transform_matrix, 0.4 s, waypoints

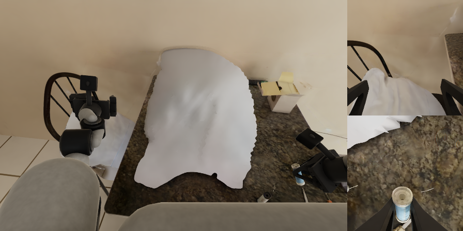R 298 -303 89, 39 23 -89, 54 -84 1, 19. L 537 327 172, 96 13 -23, 9 -98 -17, 89. Base. Camera 65 62 560, 70 0 -71, 0 -100 0
right matrix: 0.749 0.538 0.386 0.298 0.485 -0.843 0.234 -0.303 0.451 0.012 -0.892 0.089; gripper: 0.019
left matrix: 0.251 0.086 0.964 0.537 -0.146 -0.981 0.126 0.327 0.957 -0.173 -0.234 0.172; gripper: 0.089
base: 0.000 0.000 0.000

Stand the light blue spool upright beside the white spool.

right matrix: 0.526 0.623 0.579 0.268 0.422 -0.782 0.458 -0.289 0.739 0.004 -0.674 0.092; gripper: 0.006
left matrix: 0.251 0.086 0.964 0.537 -0.147 -0.981 0.125 0.327 0.957 -0.173 -0.234 0.172
base: 0.000 0.000 -0.001
